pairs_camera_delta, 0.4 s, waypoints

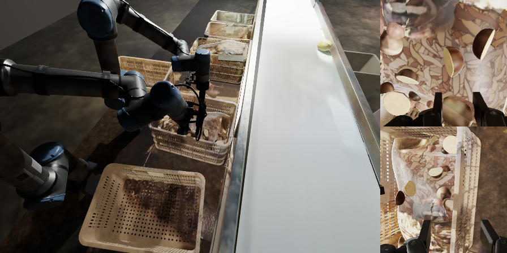R -3 -14 755, 23 24 94, -21 96 -20, 51. L 74 -146 1063, 3 66 75, 11 -75 66, 31. Camera 1122, 0 -61 -79

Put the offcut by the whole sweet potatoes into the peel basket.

R: position x=+0 y=+0 z=+0 rotation rx=+0.0 ry=+0.0 rz=+0.0 grip=-1 | L: position x=-4 y=+98 z=+28 rotation rx=+0.0 ry=-0.1 rz=+0.0 grip=-31
